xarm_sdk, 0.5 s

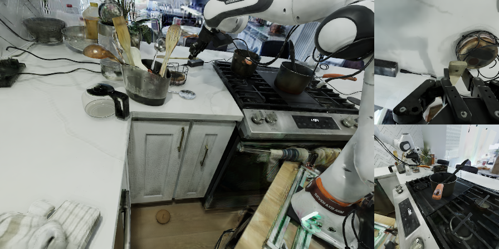R 776 -144 137, 41 1 -91, -7 100 -2, 25. Camera 214 620 451, 43 -65 -63, -74 -65 16
arm.set_servo_cartesian([776.2, -143.7, 136.9, -179.0, 24.3, -175.7])
arm.set_gripper_position(253)

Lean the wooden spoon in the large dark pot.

arm.set_servo_cartesian([733.4, -151.8, 178.3, -178.8, 25.4, -179.6])
arm.set_gripper_position(1)
